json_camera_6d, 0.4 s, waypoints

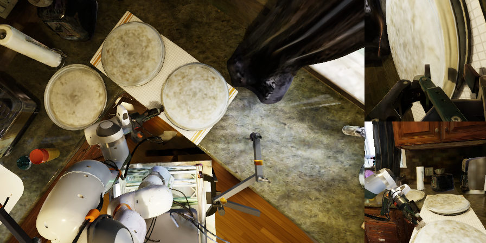R -113 -52 847, 80 -34 50, -44 24 87, 46. Camera 900, -7 -1 -100
{"arm": {"position": [-0.113, -0.052, 0.847], "rotation": [0.416, 0.909, -0.039, -0.440, 0.239, 0.866], "gripper": 0.046}}

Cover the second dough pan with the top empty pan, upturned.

{"arm": {"position": [-0.127, -0.048, 0.768], "rotation": [0.423, 0.906, -0.035, -0.441, 0.239, 0.865], "gripper": 0.046}}
